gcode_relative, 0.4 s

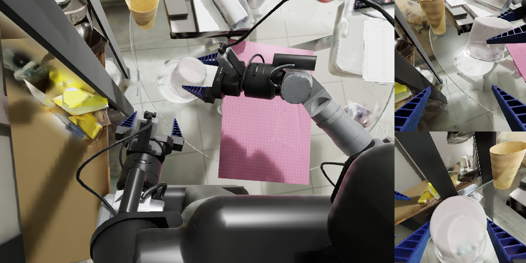R 370 114 120, 21 90 -39, 91 -32 -26, 87. L 246 206 116, 81 -15 -57, -17 -99 3, 103. Camera 139 194 880, 9 -13 -99, 1 -99 13

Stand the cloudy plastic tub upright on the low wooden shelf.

T1 G91 G1 X-5.9 Y-34.2 Z28.0 A10.7 B21.9 C-6.4 S46.4
T2 G91 G1 X1.6 Y-39.8 Z14.8 A-3.3 B-9.0 C-8.5 S82.0
